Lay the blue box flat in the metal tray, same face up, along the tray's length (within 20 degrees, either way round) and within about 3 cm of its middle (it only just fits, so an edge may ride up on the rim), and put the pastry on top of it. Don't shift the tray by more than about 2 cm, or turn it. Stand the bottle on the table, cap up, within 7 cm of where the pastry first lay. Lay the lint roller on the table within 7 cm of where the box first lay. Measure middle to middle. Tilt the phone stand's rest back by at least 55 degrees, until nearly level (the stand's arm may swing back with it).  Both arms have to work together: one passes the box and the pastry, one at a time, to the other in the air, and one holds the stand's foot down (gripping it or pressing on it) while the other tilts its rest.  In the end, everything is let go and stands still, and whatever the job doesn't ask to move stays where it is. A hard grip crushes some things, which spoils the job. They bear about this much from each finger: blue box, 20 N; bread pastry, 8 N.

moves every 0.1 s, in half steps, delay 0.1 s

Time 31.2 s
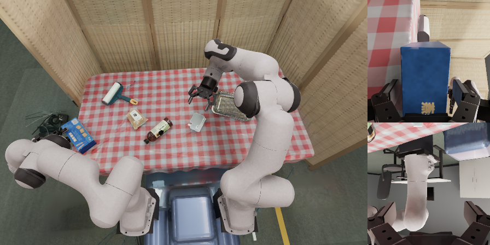C561 R517725391458529414590500456085e572644352 L334775378573498568498400500059e367694309

L509500500499498503494
L512500501
L511502500
L509506500
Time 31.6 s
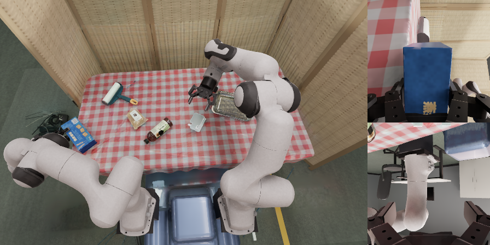C561 R517725391458529414590500456085e572644352 L334774378572499570500400499046e367692309

L504506498
L501506497
L498504496
L497502497
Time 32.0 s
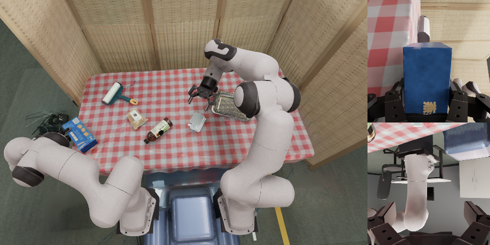C561 R517725391458529414590500456085e572644352 L335775378572499570499400500046e367690310

L497502497
L497502497
L497498497
L497494499
L502478499
L505460502
L517434503
L533412505
L539412504
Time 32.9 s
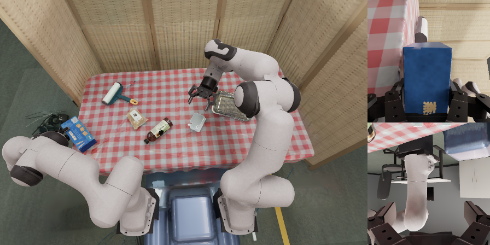C561 R517725391458529414590500456085e572644352 L335771379572500570500400500046e368687310

L554412504501506502500
L564414502502512504500
L575418501502516504500
L562440496501514502500
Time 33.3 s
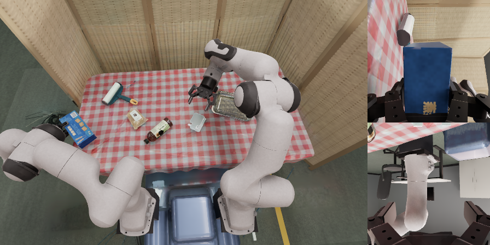C561 R517725391458529414590500456085e572644352 L340758381573499568501400498046e370675312

R498500501 L569448498502518504500
R498498501499502498500 L579452495504524505500
L591450497507530506500
L574460498504524505500
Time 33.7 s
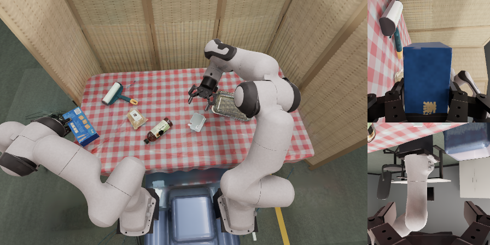C561 R517725391458529414590500456085e572644352 L348750382579500562503400496046e374666314

R495496504496506495500 L578462502504526505500
R493494508493508490500 L584462502505528506500
R489490509490512487500 L597460501507534506500
R489490509491512489500 L581466499507528506500
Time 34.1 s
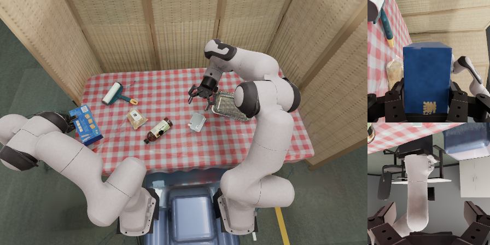C561 R517725391458529414589497455085e572644352 L359745383586500551505400493046e378661317

R483488512487516486500 L584466502507528506500
R479484516484520483500 L586464501507530506500
R475480518482522480500 L594460500507532506500
R479482516486520482500 L578466498507528506500
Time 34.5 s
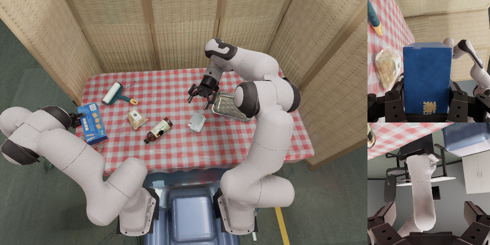C561 R516724392456529415586488451085e572644352 L370741385592501540507401488046e382657320

R477482517486520482500 L582464498507528506500
R477480517483522481500 L586464497507530506500
R473478519481524478500 L592462496508534507500
R479480516486520482500 L576468494505528506500
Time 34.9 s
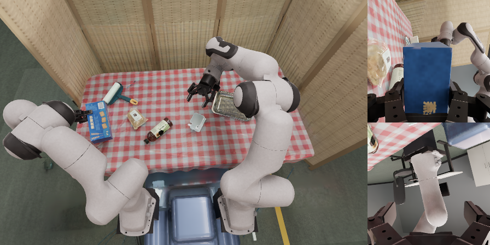C561 R514722394452528417581477446085e571644352 L381736387596503527508402483046e387652323

R477480517485522481500 L580468497505528506500
R477478517484524479500 L583468496508530507500
R474478520483526477500 L592466494508534507500
R479480516487522482500 L576472492506528508500
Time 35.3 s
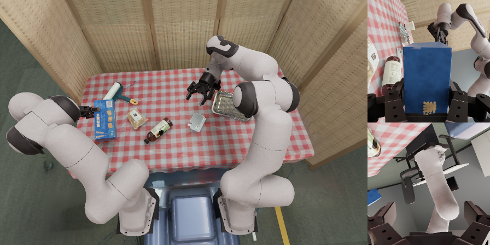C561 R512721396449527418573465442085e571644352 L393732389599505514508403478046e392648325

R477480517487522482500 L580476493506528508500
R475478518486524478500 L584480491507530510500
R473478519484526474500 L592484490509532509500
R476480515488524479500 L575490491506526508500
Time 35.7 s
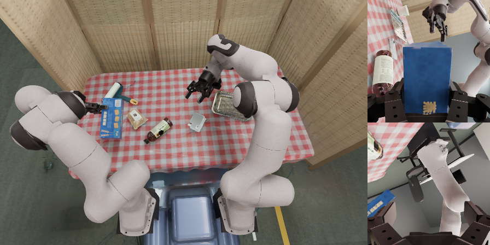C561 R510719398445526420565453440085e570644352 L404728389600507501507404473046e398644327

R475480513490524478500 L578492489507528510500
R474482510488526477500 L582496487508530512500
R470482507487528475500 L590496486508532512500
R475484503489524481500 L573496487507526510500
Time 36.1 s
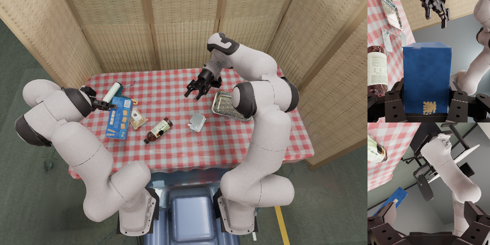C561 R507718401442527423555443439085e569643352 L416726390599510488506405469046e403641329

R474486496488524479500 L578496487507528510500
R473488493488526477500 L579496486508530512500
R470490492484530474500 L587496485509532511500
R474490490488526479500 L571496488508528512500
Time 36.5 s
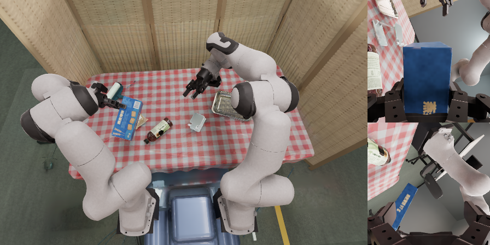C561 R504717401440528425544434439085e568641351 L429726390596513476504406465046e409638330

R475490489488526479500 L575496486509528511500
R474490490488528477500 L577496485509530511500
R471490489484530474500 L583496485509532511500
R475490489487526480500 L569498487508528512500
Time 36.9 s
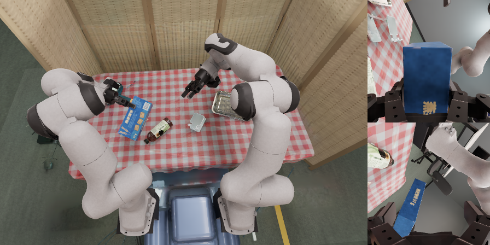C561 R501717401437530429532426440085e567639348 L441725390592517464502408461046e414636332

R475490487487526480500 L571498488509528511500
R474492490486528478500 L574498489509530511500
R472492491485528476500 L578498487509532511500
R476492491488526479500 L565498488509528511500
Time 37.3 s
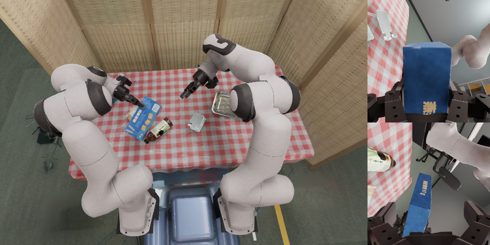C561 R498717400435532431520420444085e566636346 L453724390586522453499410457046e420634333

R478490490489524481500 L557500490509526511500
R483490490490524483500 L546500490507522510500
R485490491491522484500 L536500493507520510500
R486492493492522488500 L531500495506518508500
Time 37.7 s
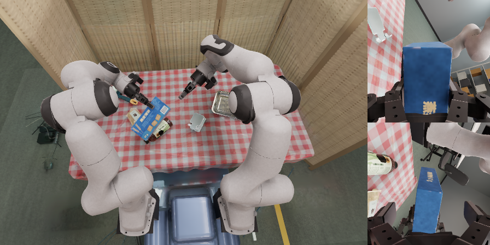C561 R495717399434535434509416447085e565635344 L464723389579526444497411454046e425633334

R489492494493520490500 L523500496506516508500
R489492494493518490500 L519500498504514509500
R491492495496516491500 L509500500503510507500
R491492495497516493500 L507498501503510507500
